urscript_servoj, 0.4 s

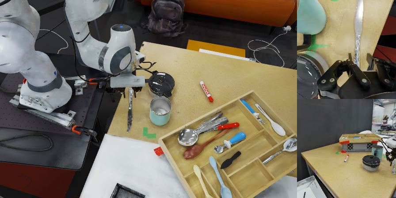R joints 9 16 -4 -159 -66 170 -29, 322 61 32, 4 -18 -98, -99 -15 -1, 46. Camera 472 -446 846, -6 52 -85, 99 12 0
servoj([0.1551, 0.2734, -0.0624, -2.7739, -1.1453, 2.9755, -0.5144])
rq_move(124)

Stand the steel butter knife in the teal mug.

servoj([0.1790, 0.3539, -0.0954, -2.7245, -1.2117, 3.0006, -0.4483])
rq_move(125)
